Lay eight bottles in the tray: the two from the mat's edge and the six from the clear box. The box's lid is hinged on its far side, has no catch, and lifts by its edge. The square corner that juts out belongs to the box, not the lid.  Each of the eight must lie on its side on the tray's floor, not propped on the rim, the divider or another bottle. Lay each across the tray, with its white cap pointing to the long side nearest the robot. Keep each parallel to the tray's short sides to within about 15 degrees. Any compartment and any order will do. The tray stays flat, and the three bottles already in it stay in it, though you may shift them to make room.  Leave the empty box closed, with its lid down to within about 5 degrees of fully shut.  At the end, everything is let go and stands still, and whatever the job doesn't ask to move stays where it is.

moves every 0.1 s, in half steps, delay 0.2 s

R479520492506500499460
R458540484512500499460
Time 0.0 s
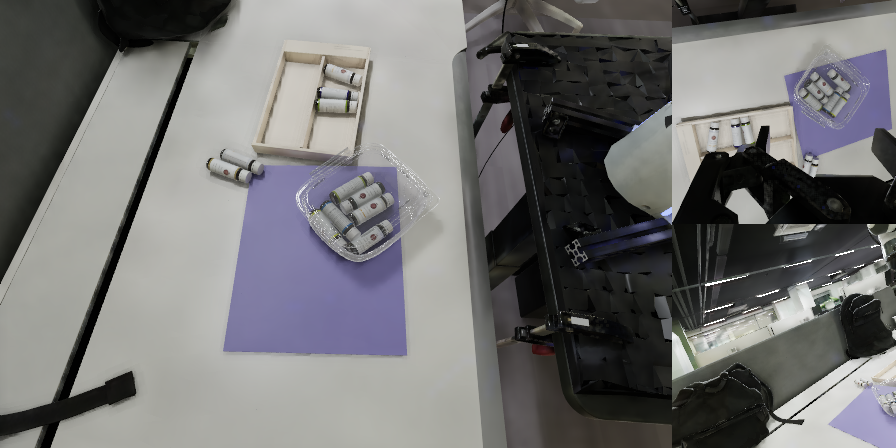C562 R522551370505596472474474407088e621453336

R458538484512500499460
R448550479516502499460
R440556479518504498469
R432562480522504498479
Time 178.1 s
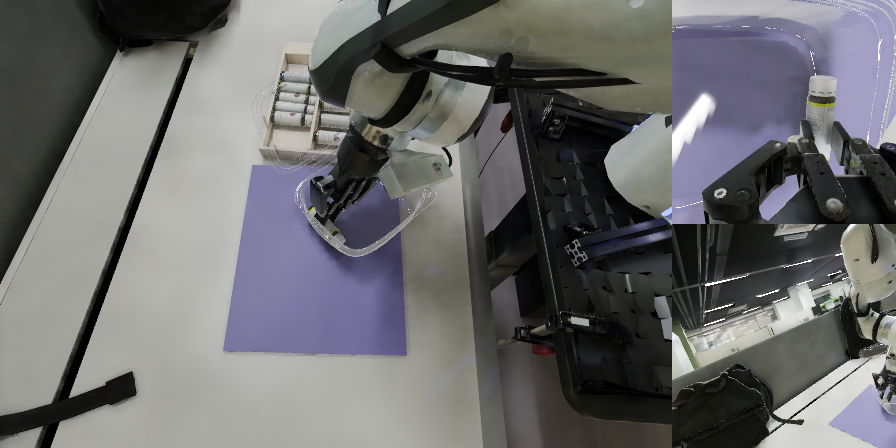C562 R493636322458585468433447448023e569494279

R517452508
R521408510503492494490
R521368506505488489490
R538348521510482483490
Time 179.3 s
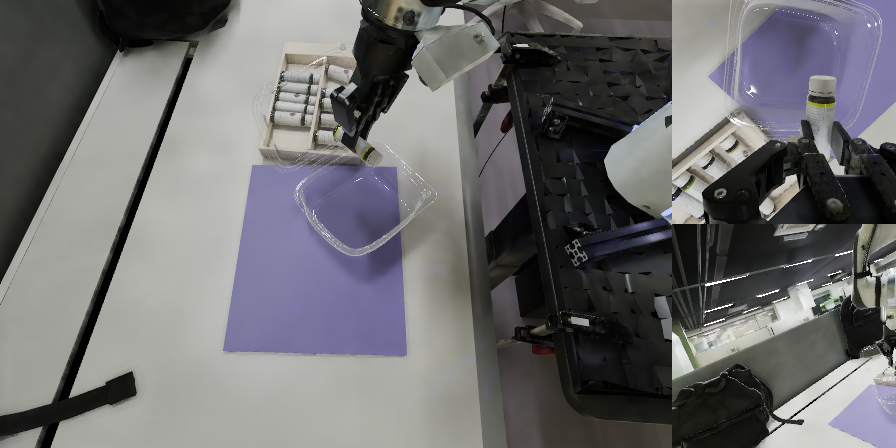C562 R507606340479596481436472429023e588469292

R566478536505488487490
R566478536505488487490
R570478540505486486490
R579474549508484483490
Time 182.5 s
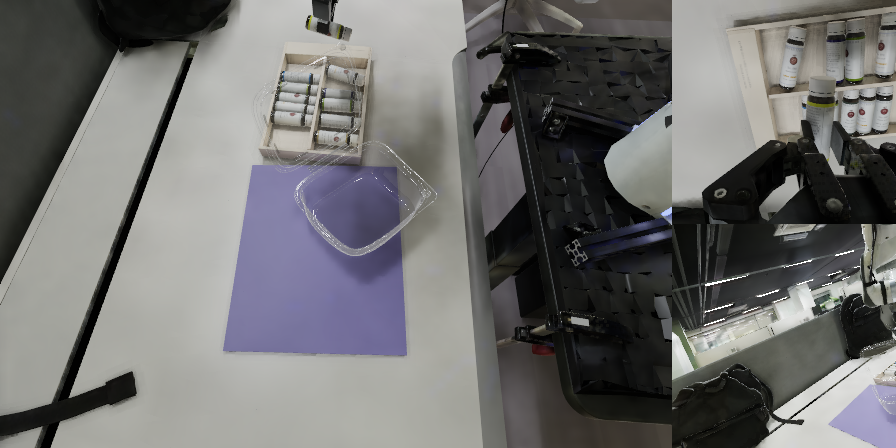C562 R492608404484599505477501403023e558478322

R441540532501484514490
R458532526501488510490
R470532521501488508490
R477532514501488508490
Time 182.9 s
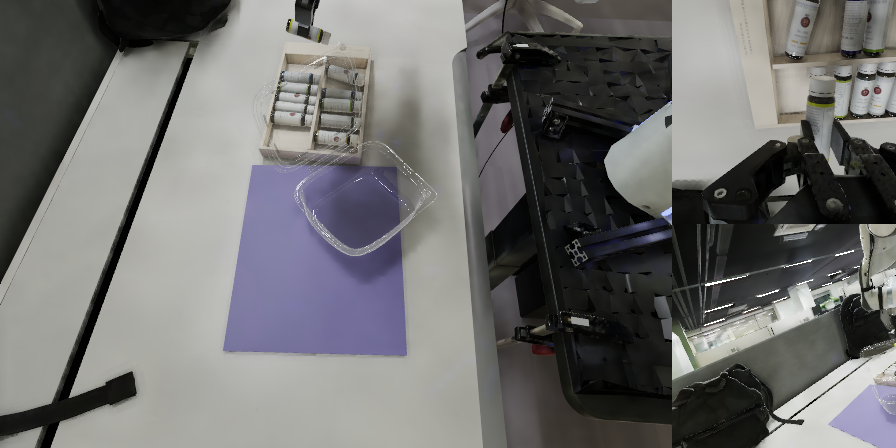C562 R482613408477597505482501402023e553484326

R481532512501488508490
R485532509499490508490
R487528511499490506490
R489526511499490506490
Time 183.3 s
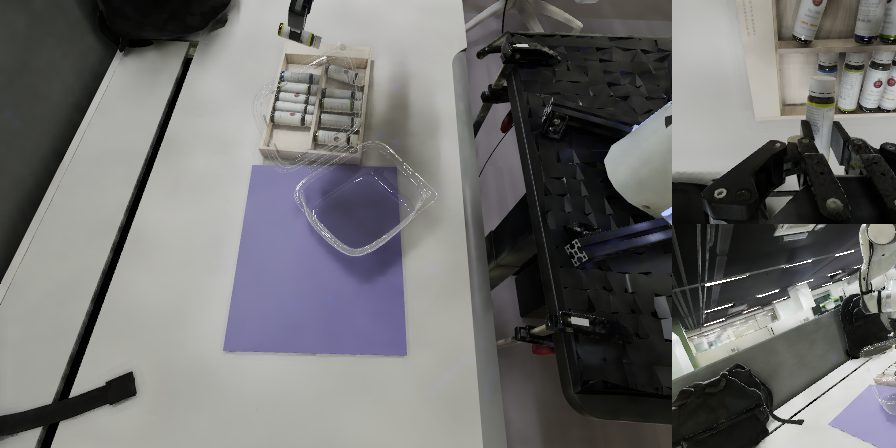C562 R479616409474596505484501401023e551486328

R489524509501490506490
R489524509501492508490
R493522507501492506490
R496516504498494504490
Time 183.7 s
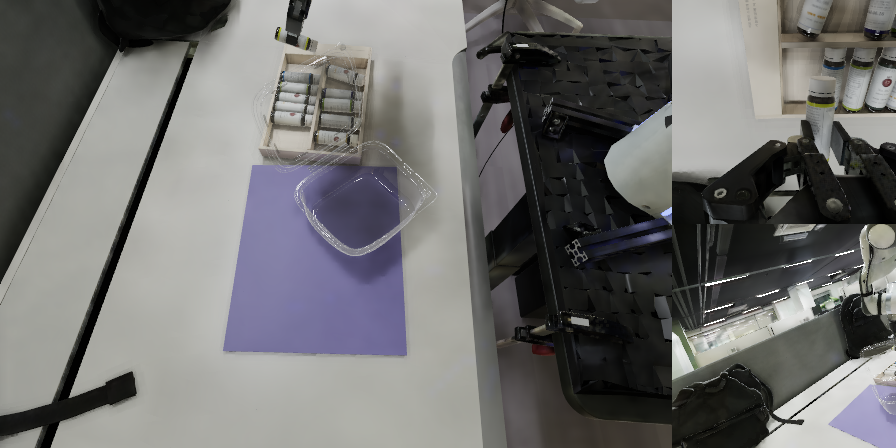C562 R477619410471596505487501401023e549489330

R498512504498494502490
R500508504498494502490
R500508502498494502490
R502508502498494502490
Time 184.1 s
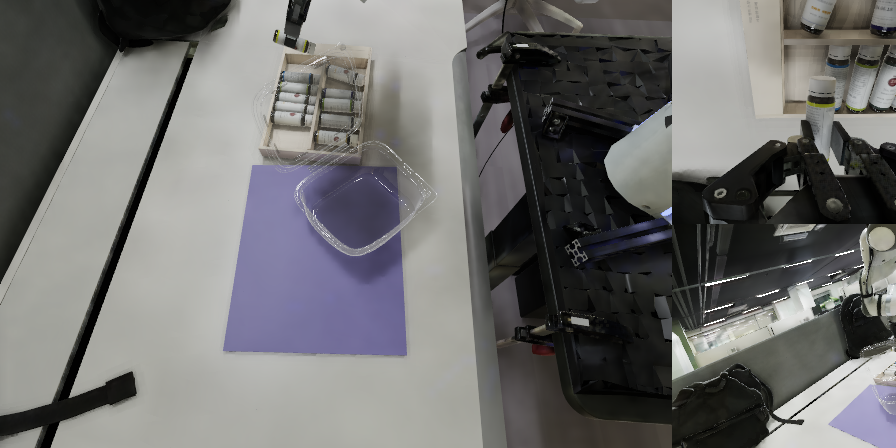C562 R477619411471596505487501401023e549490330

R502508502
R502506500
hold
R500500496
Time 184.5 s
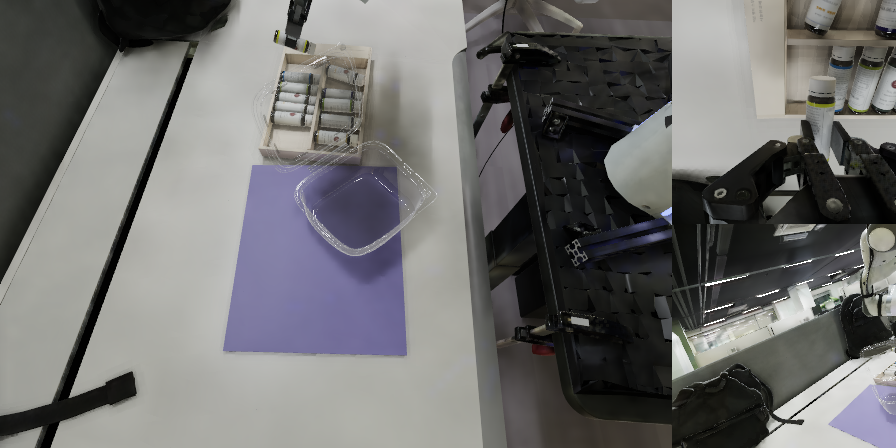C562 R477620411470595505489501401023e549490331

R497500494
R500498496
hold
hold
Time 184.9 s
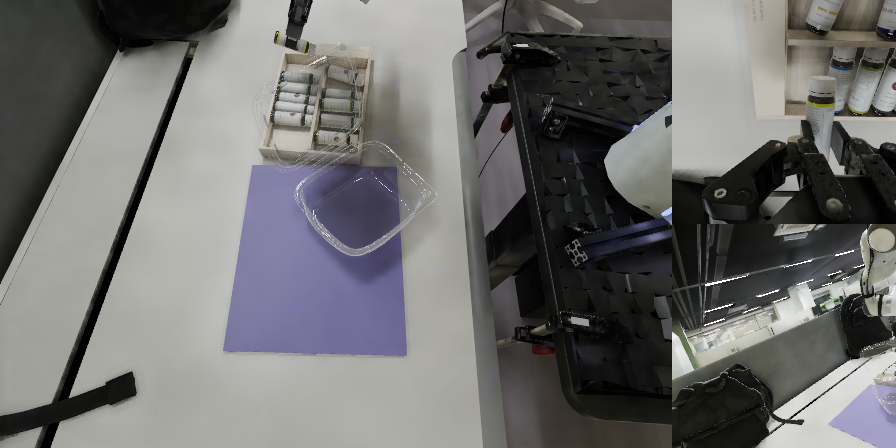C562 R477621411470595504490501401023e548490331

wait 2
R500520504
R501540510
R501554510
R501562508
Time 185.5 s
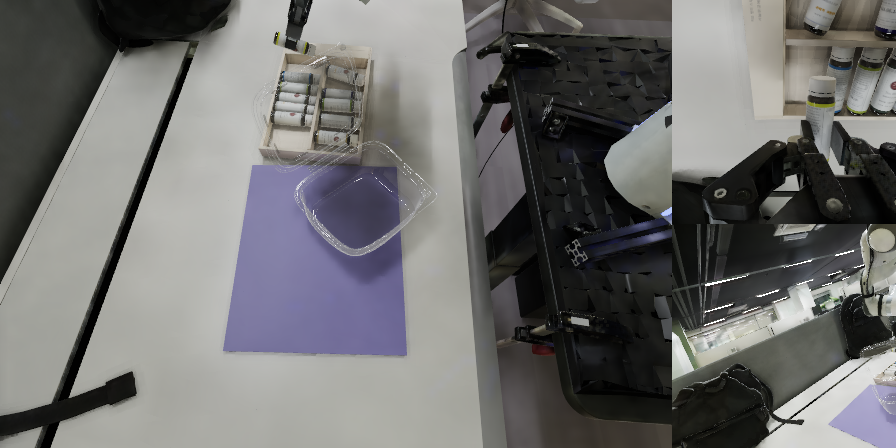C562 R477622411469595503489500401023e548491332

R501552506
R498538504
R504520504
R510508503
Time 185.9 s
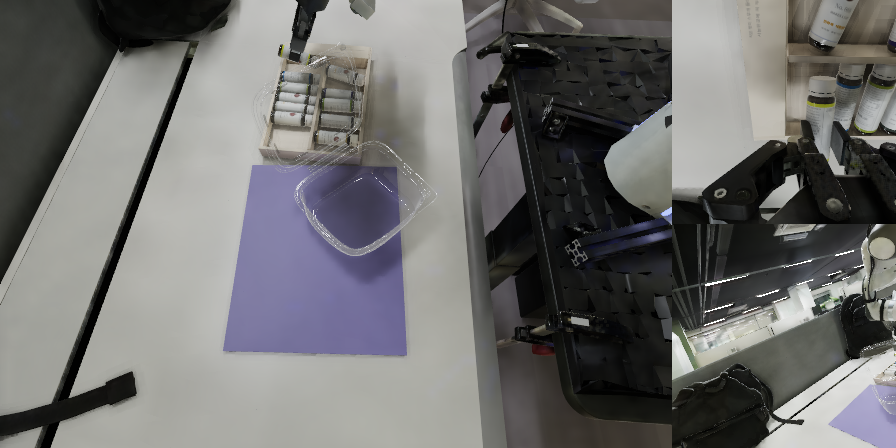C562 R478629411470595502489499401023e546495333

R514502503
R520498502
R522500500503500494490
R520502498503500488490
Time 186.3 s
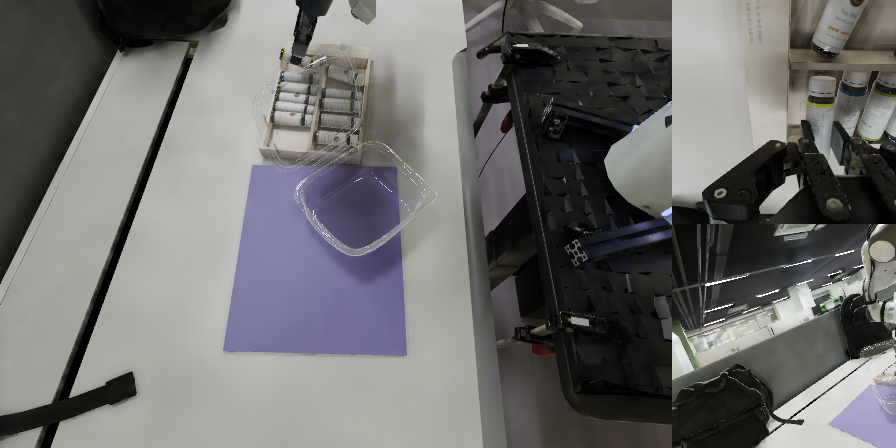C562 R479631412470595502490499401023e545496334

R514504497500500478490
R512508497499502470490
R506512499499504464490
R502518504502504462490
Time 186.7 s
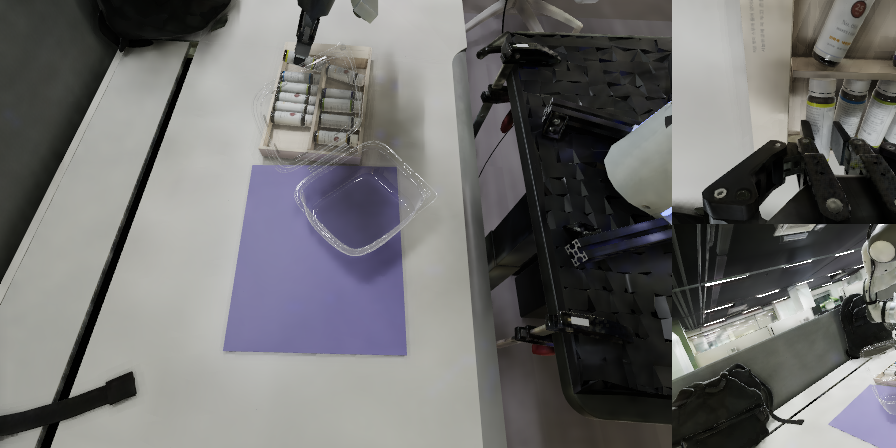C562 R480631411477597500491498400023e544497333

R501518506503504470490
R501522508506504473490
R503522510506504475490
R503522510506504475490
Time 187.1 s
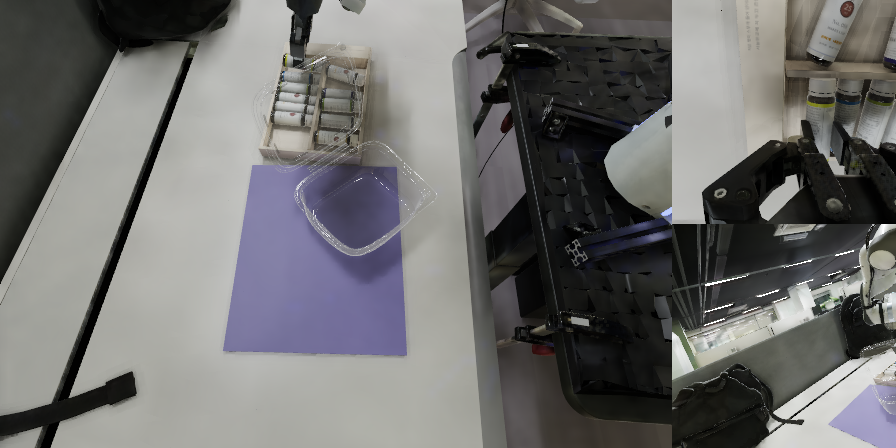C562 R479633410487599498491497400023e543501332

R501520510506504475490
R501516506504504480490
R502514504505504486490
R502512502505504489490
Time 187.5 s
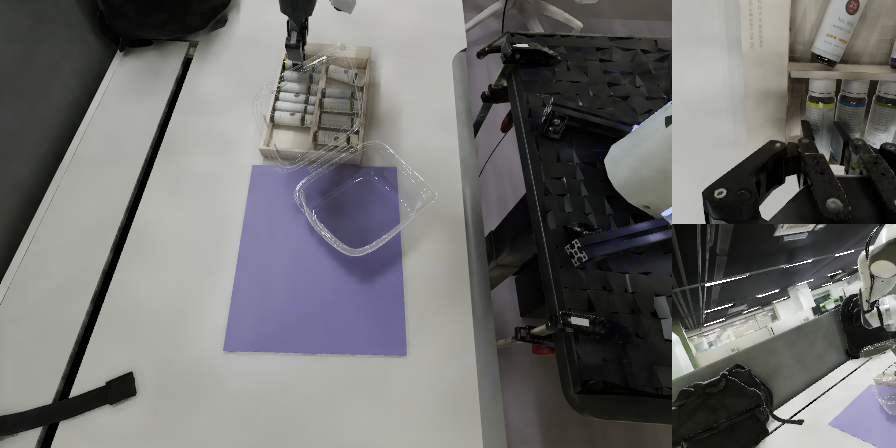C562 R479635411496600498491498400023e541505332

R502508500505504491490
R502508500505504491490
R502506500505504491490
R504506498503504494490
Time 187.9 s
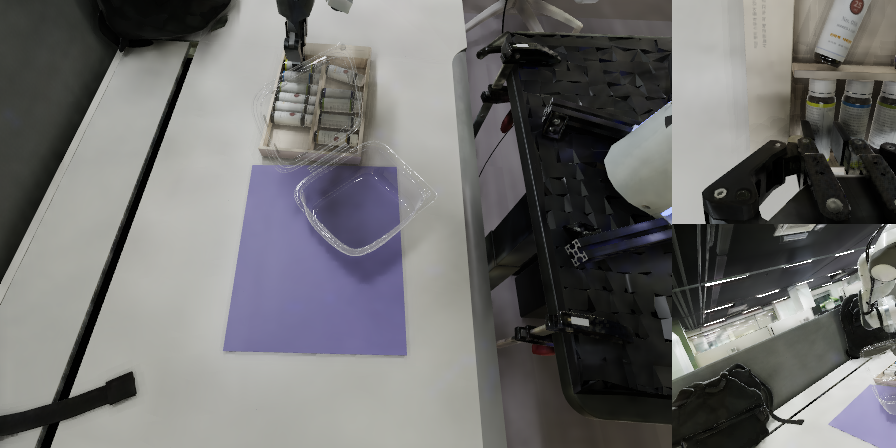C562 R479635412497600499491498400023e540507332

R504504498504504496490
R504504498
R504504498
R504504496
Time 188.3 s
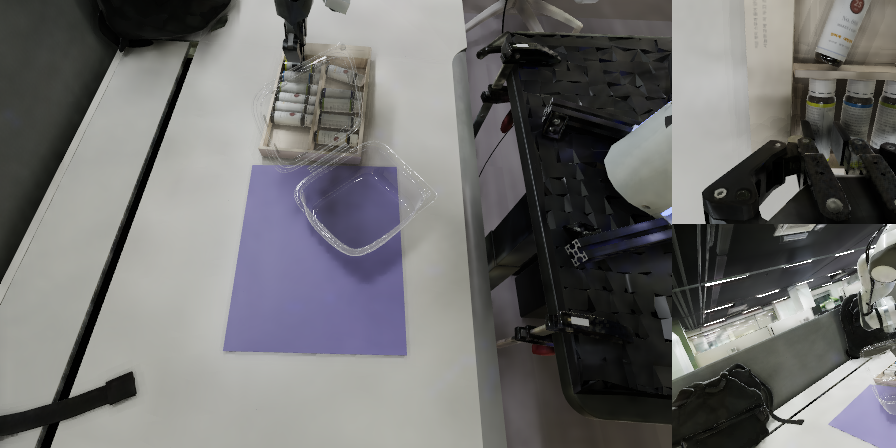C562 R479636412499600500490500400023e540507331

R504504496
R504504496
R502504496
R502504498
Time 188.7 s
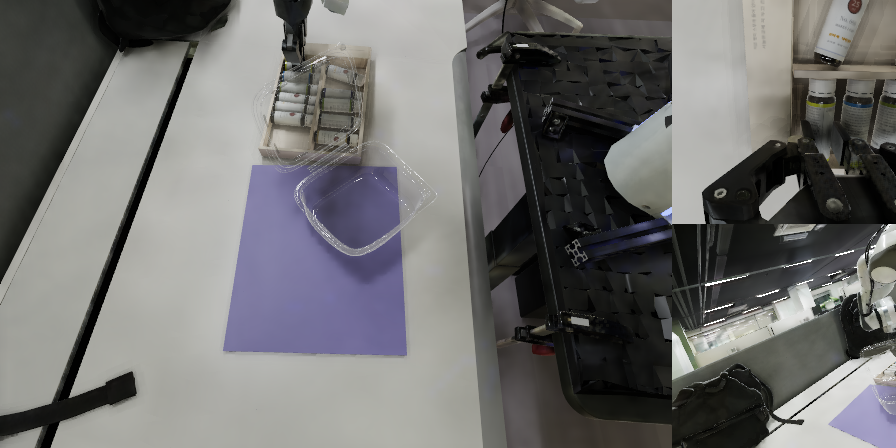C562 R479636412500600501489501401023e540508331

R502504498
R502504498498498498514
R502504496498498498507
R502504496498500500507
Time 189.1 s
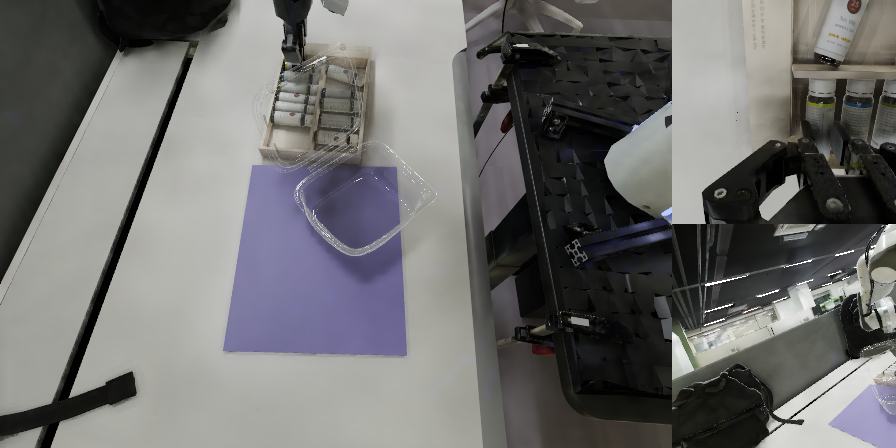C562 R479636412500600501489501401023e540508331

R504506502
R505504506
R502500504
hold
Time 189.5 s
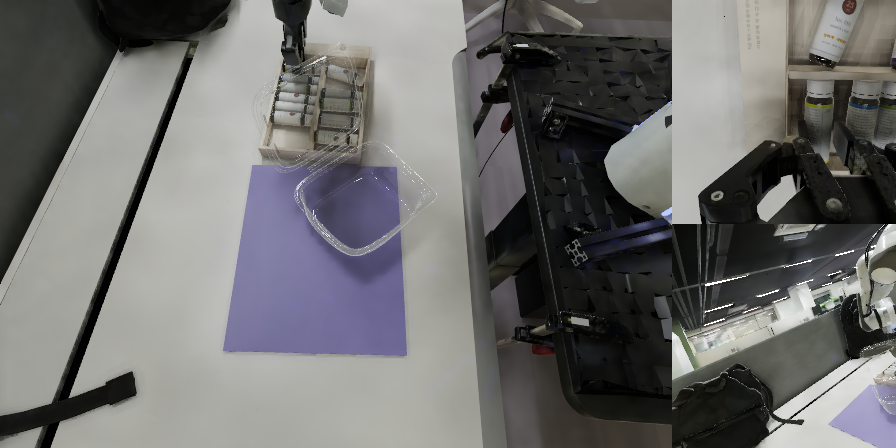C562 R479636411501600500490500401029e540508330

R500496504
R498496504
R498496504
R498494504
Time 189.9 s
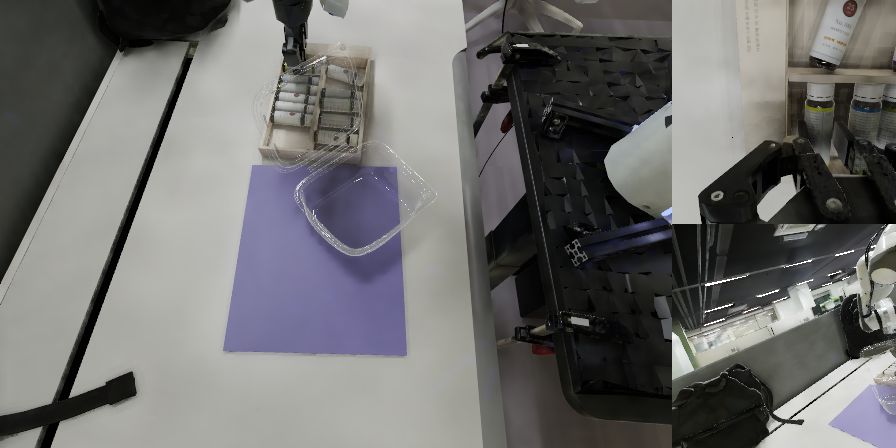C562 R480636411501600500489500401029e540507330

R498464504
R498434504
R498388504500490502500
R502350500500480500500
R518330478498470498531
R532324455496462498531
R536374451494470499527e562392474
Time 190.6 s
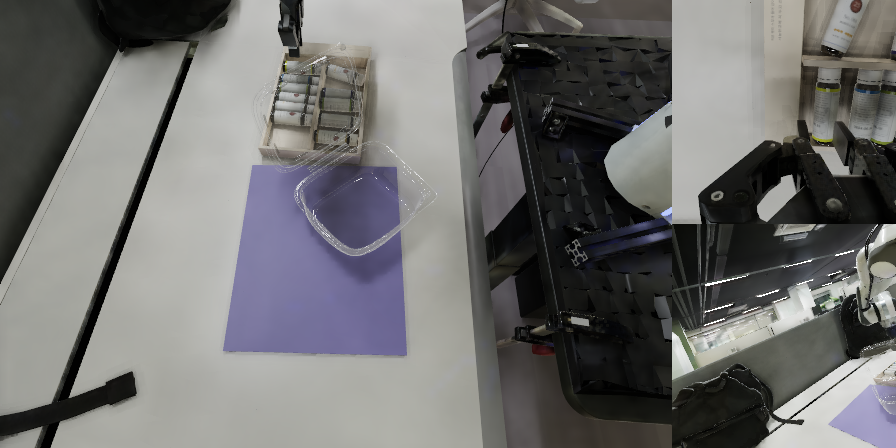C562 R478619415500600504497504400038e544499329

R556388431492468497518e577386469
R575396417492466497508
R593392403494462497500
R576416415494470499500
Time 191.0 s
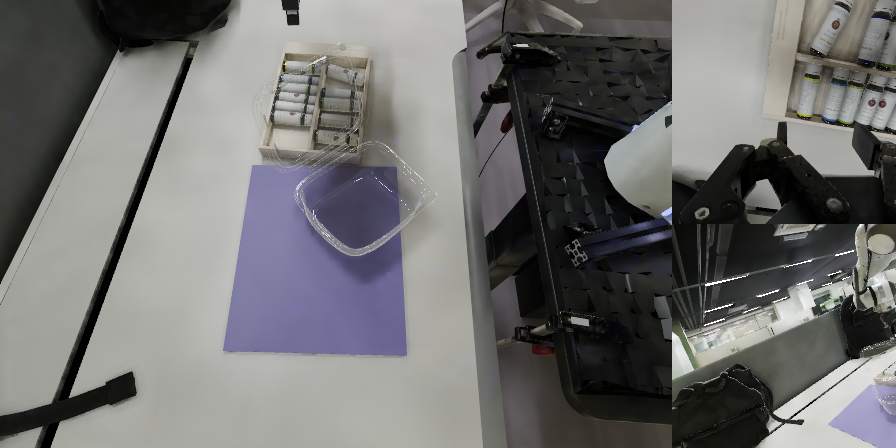C562 R482604410500600503509503400061e552486326

R582418404492468501500
R587418402494466501500
R595408395496462500500
R576416385494462503500
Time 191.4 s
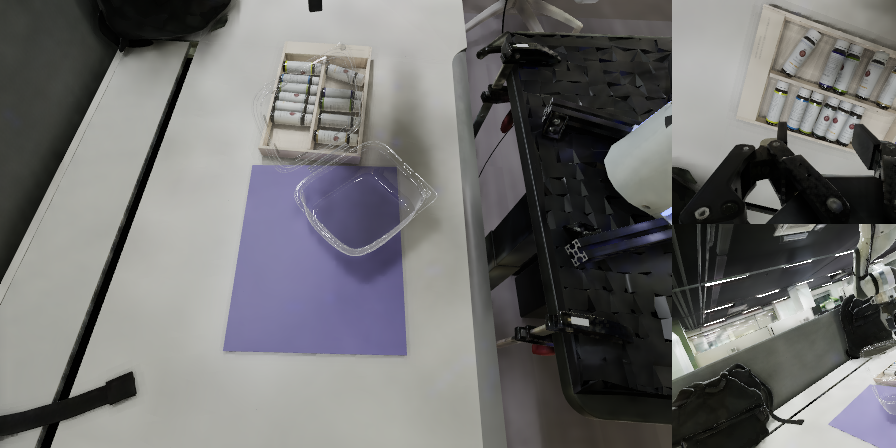C562 R493590399502600504525503403061e568471320

R553432377490462505500e669402551
R535452382488468505500e651422570
R508470387488470505500
R486482391488472505500
